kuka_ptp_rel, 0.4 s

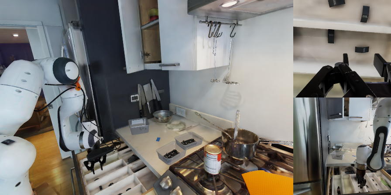R joints 21 34 2 -141 -20 174 -34, 387 202 -78, -2 -2 -100, -97 26 2, 48. Camera 6 -579 580, 75 62 -25, 62 -78 -9

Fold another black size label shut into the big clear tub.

PTP_REL {A1 2.12, A2 5.49, A3 -1.63, A4 2.16, A5 0.69, A6 3.60, A7 0.47}
GRIP(47.5)
